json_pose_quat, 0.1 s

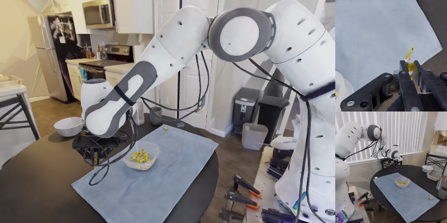R 678 297 101, 16 8 -98, 63 76 16, 14. Camera 128 581 568, 52 -75 -40, -82 -57 0
{"arm": {"position": [0.678, 0.297, 0.101], "rotation": [0.060, 0.340, 0.936, 0.063], "gripper": 0.014}}

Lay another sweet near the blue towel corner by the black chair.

{"arm": {"position": [0.701, 0.330, 0.041], "rotation": [0.070, 0.381, 0.919, 0.078], "gripper": 0.000}}
